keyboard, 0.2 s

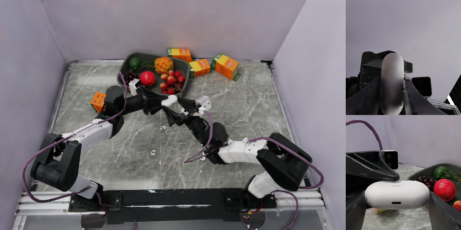R 5 688 482, -61 -38 69, 71 13 69, 68. L -24 696 500, 92 3 40, -9 -96 28, 26. Camera 961, 1 85 53, 100 -1 0

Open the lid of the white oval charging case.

R> f1 x41 L> r1 w1 z18
